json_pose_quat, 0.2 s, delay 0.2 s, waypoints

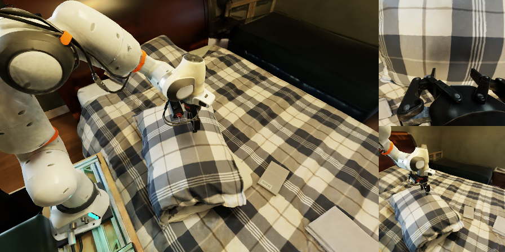R 523 43 324, -2 1 -100, 30 95 0, 88. Camera 185 -454 997, 36 56 -75, 84 -55 0
{"arm": {"position": [0.523, 0.043, 0.324], "rotation": [0.013, -0.151, -0.988, -0.003], "gripper": 0.088}}

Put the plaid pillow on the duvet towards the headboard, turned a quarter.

{"arm": {"position": [0.536, 0.048, 0.319], "rotation": [0.000, -0.167, -0.986, 0.002]}}
